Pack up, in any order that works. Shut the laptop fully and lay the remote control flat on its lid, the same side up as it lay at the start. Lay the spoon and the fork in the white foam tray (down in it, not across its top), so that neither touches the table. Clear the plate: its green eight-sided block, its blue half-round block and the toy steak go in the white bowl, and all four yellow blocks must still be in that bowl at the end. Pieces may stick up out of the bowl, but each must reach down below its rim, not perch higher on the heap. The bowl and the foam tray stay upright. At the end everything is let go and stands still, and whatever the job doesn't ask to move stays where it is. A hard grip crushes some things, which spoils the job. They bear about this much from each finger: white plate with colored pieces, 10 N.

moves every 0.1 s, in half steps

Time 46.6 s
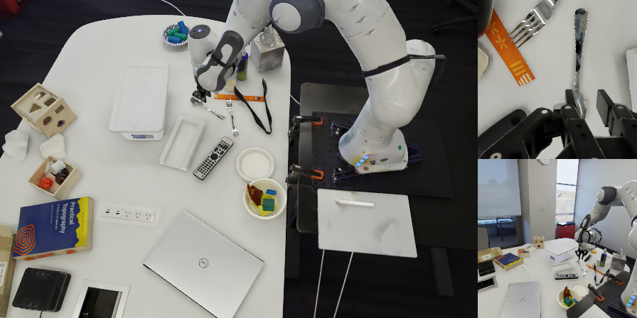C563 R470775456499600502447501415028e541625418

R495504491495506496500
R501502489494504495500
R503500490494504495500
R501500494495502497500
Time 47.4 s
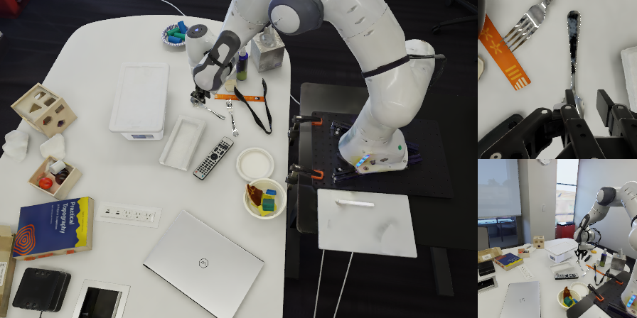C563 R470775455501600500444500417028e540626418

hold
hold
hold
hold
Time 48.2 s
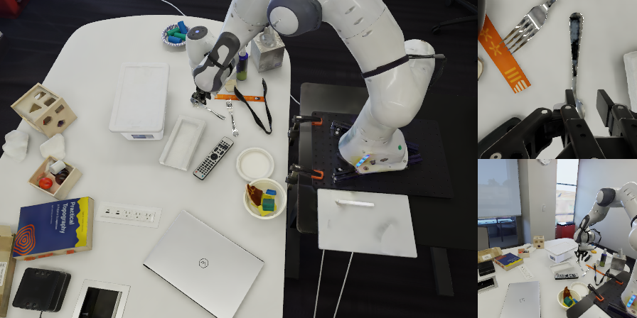C563 R470777455501600499446500416028e540627418

R497600507502494501500
R493590510
R491572509502498505500
R489546508504498506500
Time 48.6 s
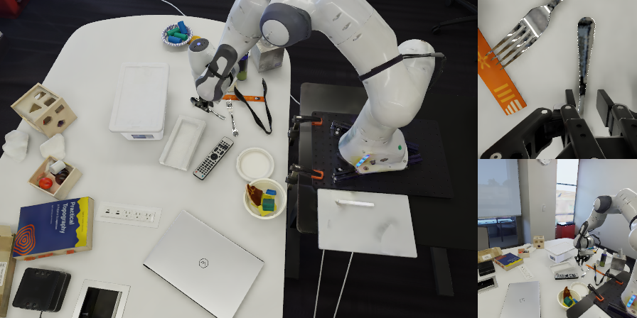C563 R472791455503600499448500415028e536638420

R487526509504500506500
R487512509504500506500
R488508507502500505500
R490506506
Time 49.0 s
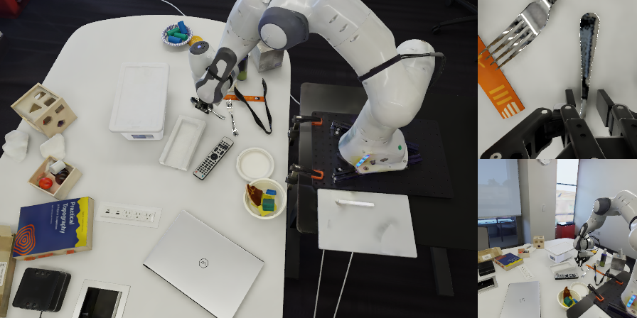C563 R472794455503600499448500415028e536640420

R491504505
R494504504502500505486
R494504504502500505486
R494504504503500504475
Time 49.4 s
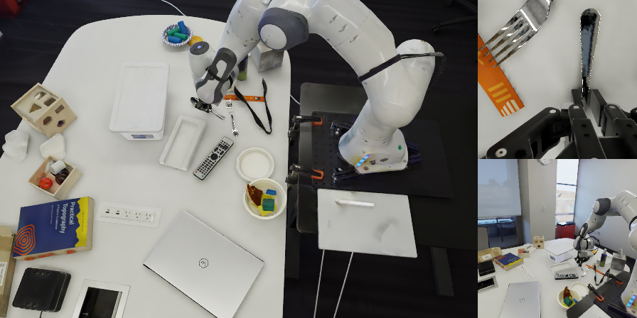C563 R471794456502600499448500415015e536641420

R497504501501500503484
R500504500501500503486
R502504501500500500490
R505492498500500500490
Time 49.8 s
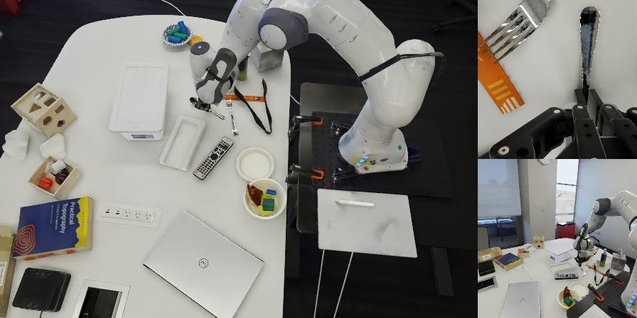C563 R470794456501600500448500415010e536641420

R509482495500500500490
R508458493
R506432492
R500400478
R493374463
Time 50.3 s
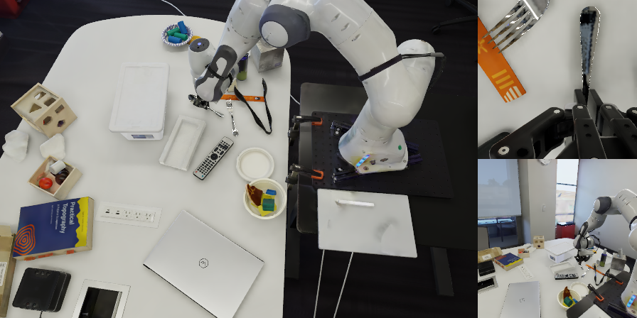C563 R468789457498600501448500415010e537637420

R495378455
R500390449496502494490
R513422455497502492490
R521452466497504492490
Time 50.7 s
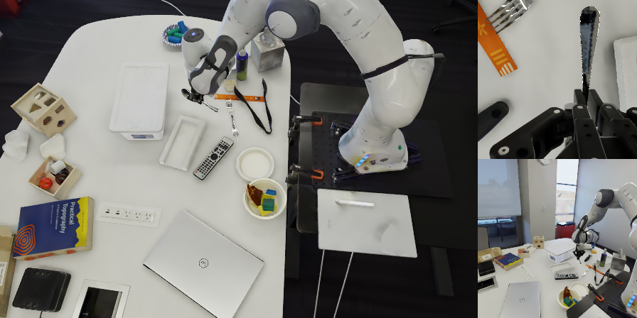C563 R464776453497600501450500413010e539629417

R526472473497506492490
R526480479497506492490
R522480482497506492490
R519478483498506495490
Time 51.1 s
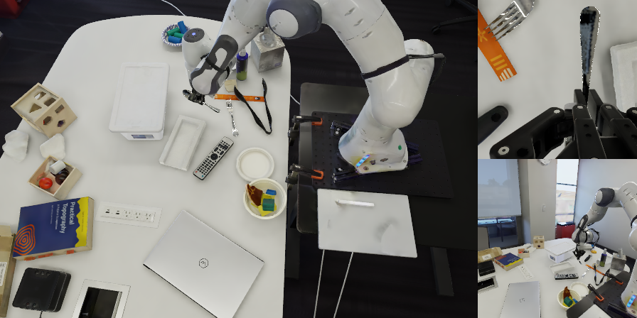C563 R466776452498600501450500413010e539627416

R514478485498506495490
R511480487
R506486492
R503494499
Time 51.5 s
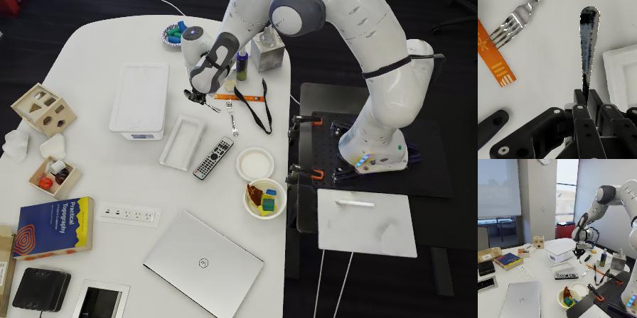C563 R467773450501600499448500415010e540624415

R503502504
R502506505
R500508504
R496506503
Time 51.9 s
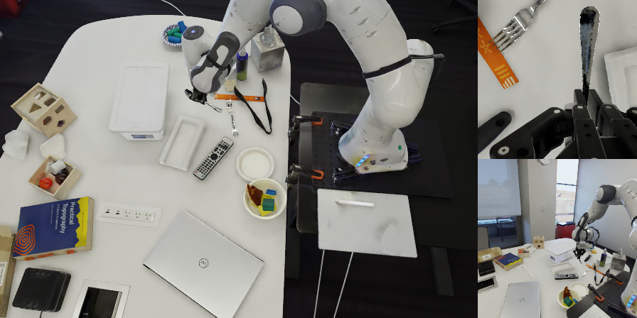C563 R468773450501600500447500415010e540624415

R495506502
R495506502
R495506502
R495506502
R495506502
R480506481497522510490
R465506461494542517490
R452504439492562525490
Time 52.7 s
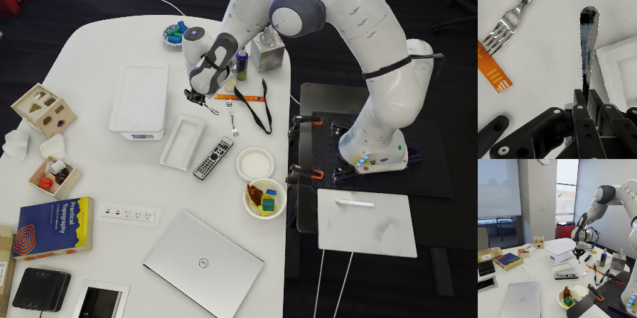C563 R465773448497600498437497422010e539624414

R449504422491574529490
R449504413490580531490
R451502412489584532490
R452500415489584532490
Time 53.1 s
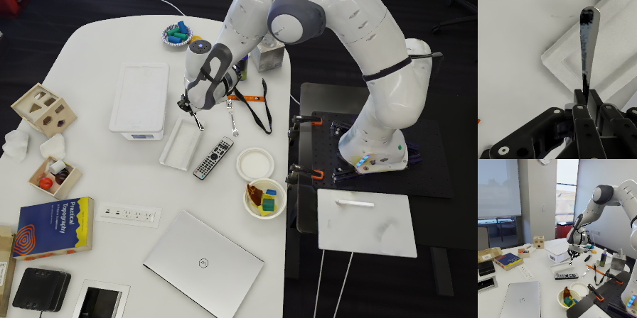C563 R458774437483598498416484449010e537625410

R453500417487584531490
R454500420487584531490
R452500421487586531490
R455506427487586531490
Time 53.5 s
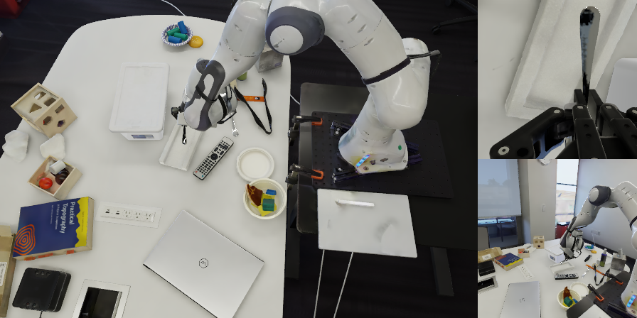C563 R450774425467594503406468490010e534627404

R457514433489586532490
R463542449491562522490
R462566464495540515490
R469570487497522510490
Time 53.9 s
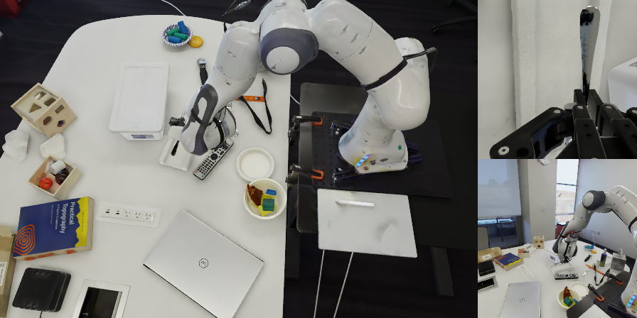C563 R446780413459591511413458524010e529635396

R473564505500512509490
R480552513501508507490
R483542512499506506490
R483524507499504506490
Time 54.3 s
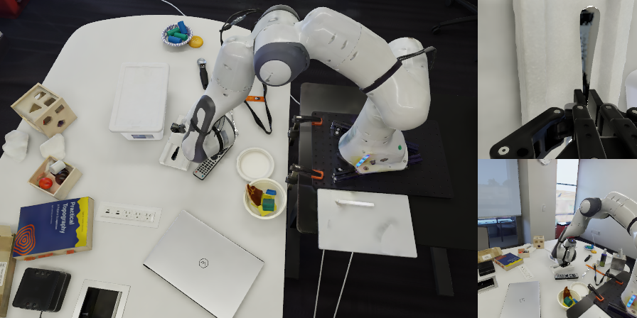C563 R446788413459590513414457526010e526643395

R482510505498504508490
R482500505498502508490
R483496503497502507490
R484494501497502505514
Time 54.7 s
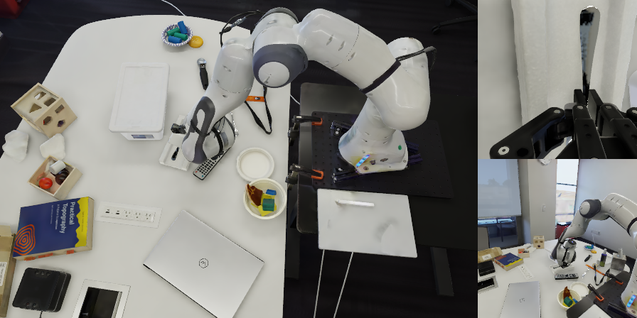C563 R446790414459590514414457527010e526645396

R484494501497500505510
R487496500498500504510
R494500499
hold
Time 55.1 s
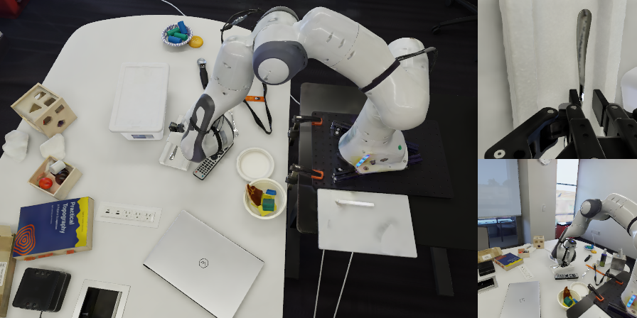C563 R444789414457589513415455528020e526646398

hold
hold
hold
hold
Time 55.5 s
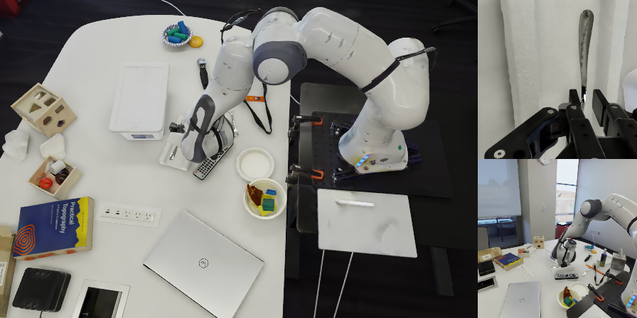C563 R444789414457589513415455528020e526645398

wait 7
R503486499
R505474498
R513444504
R520416510
R568412533498486486509
R614418558497472470509
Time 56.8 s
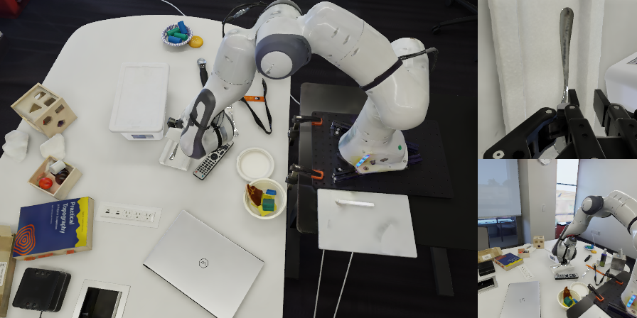C563 R444782416457589513415455526026e528639399

R659442579496462458507
R685458591495456451500
R695470588495454451500
R697476580495452451500
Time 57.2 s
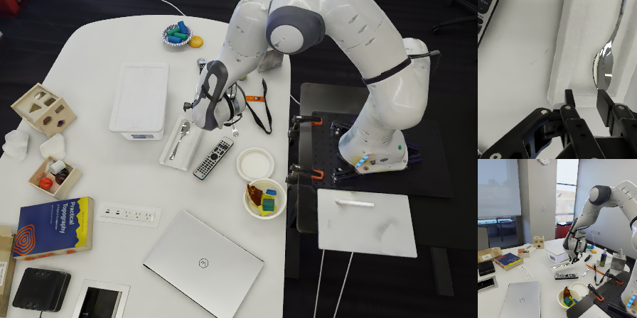C563 R465778432475597506404474509029e535625404

R688478571493454454500
R680476565492454456500
R647476549493462463500
R620476536494468471500
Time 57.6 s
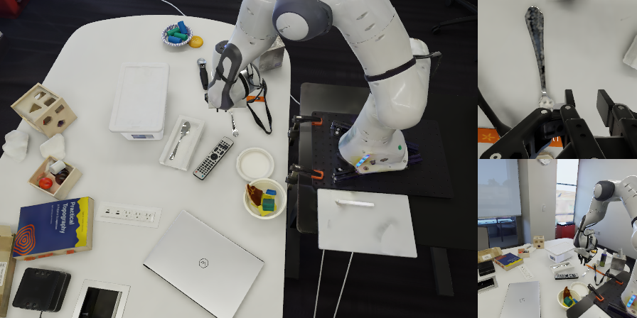C563 R488777445494600503401494491029e540619407

R578478513493478481500
R549482495494484488500
R531484486495490493500
R525484485494492495500
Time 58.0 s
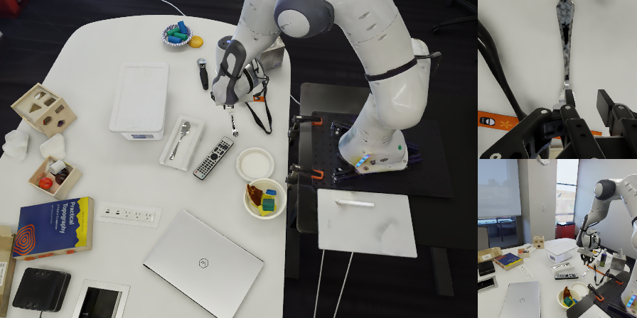C563 R493777447498600502401499486029e541617407

R522484486494492495500
R521482488495492496500
R518482491497494496500
R513486495
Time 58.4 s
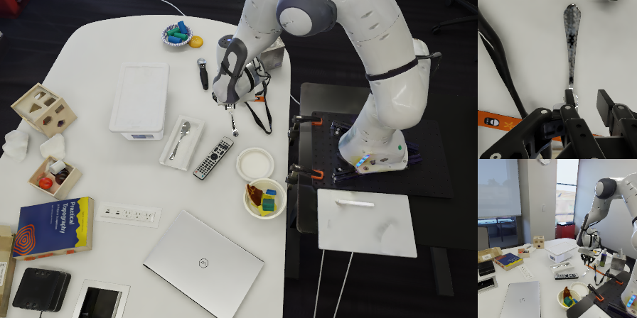C563 R495776445500600500401500483029e542616407

R508492497
R503498499
hold
R499506502
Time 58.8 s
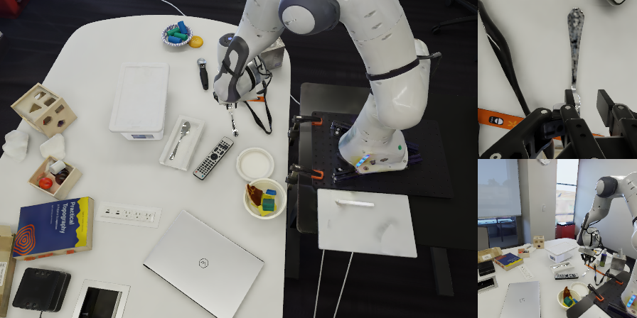C563 R496774445500600500402500482029e543614406

R499506502
R498504504
R498504504
R496504503
R497504501
R497504501
R497504501
R496530503
R497554505
R495582506
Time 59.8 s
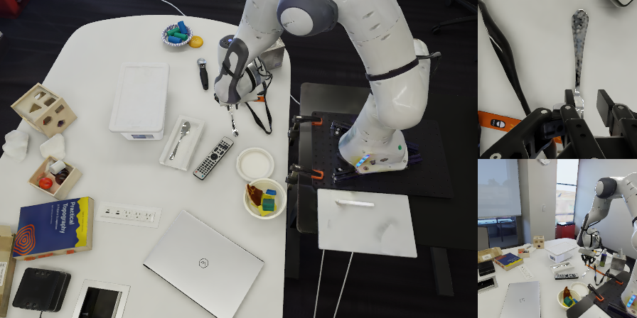C563 R498777445502600500402502482029e542616407

R489600508
R485594508500500504500
R483578507
R483560507499500506500
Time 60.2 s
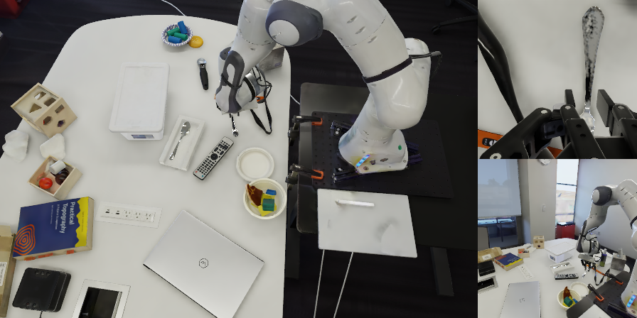C563 R499789445504600500402504481029e537625409

R481546507498500508500
R480528504498502508500
R480518504498502508500
R480510504498502508500
